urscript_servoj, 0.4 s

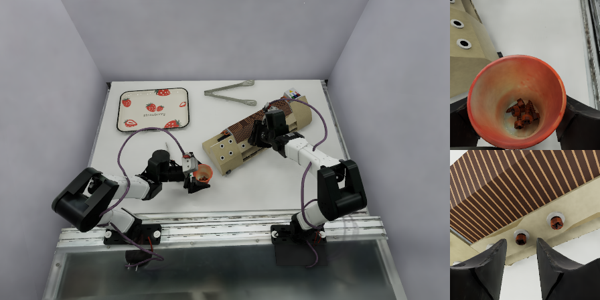R joints 19 85 51 -10 -5 22, 356 -149 101, 63 32 -70, 11 -94 -33, 33. L joints -32 80 16 45 48 15, 198 40 87, 15 -96 -22, -99 -15 1, 65. Camera -189 -6 958, 50 -3 -86, -1 -100 3
servoj([0.3356, 1.4891, 0.8977, -0.1798, -0.0958, 0.3925]) # right
rq_move(157) # right
servoj([-0.5600, 1.4011, 0.2706, 0.7850, 0.8298, 0.2609]) # left
rq_move(63) # left

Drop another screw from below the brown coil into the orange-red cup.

servoj([0.3363, 1.4997, 0.9000, -0.1725, -0.0949, 0.3937]) # right
rq_move(167) # right
rq_move(138) # left
